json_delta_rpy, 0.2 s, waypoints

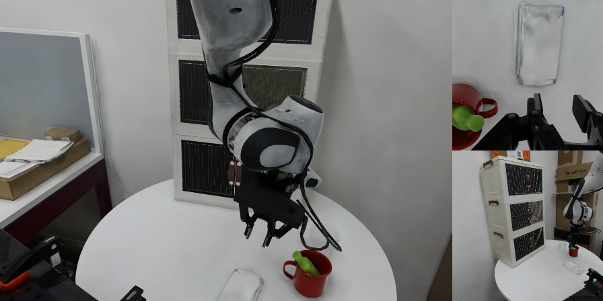R 527 -168 163, -1 18 -98, -10 98 18, 38. Camera 0 -374 624, 80 45 -39, 51 -86 3

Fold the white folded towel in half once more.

{"arm": {"position": {"x": -13.3, "y": 10.1, "z": 28.5}, "rotation": {"roll": -6.1, "pitch": 0.0, "yaw": -1.0}, "grip": 0.43}}
